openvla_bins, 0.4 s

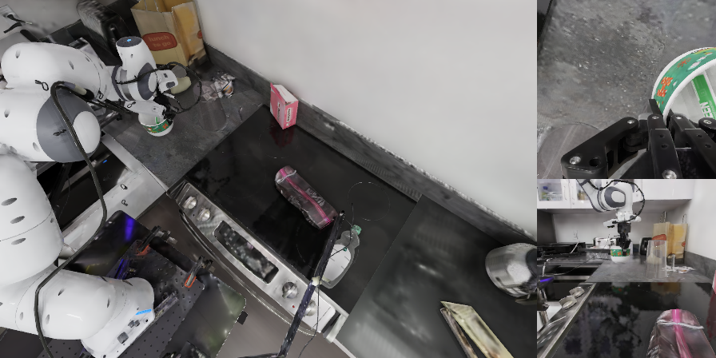R -408 -236 1016, -2 46 89, -97 -23 10, 6. Camera 914, 0 -45 -89

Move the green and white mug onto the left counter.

113 110 157 129 128 127 0
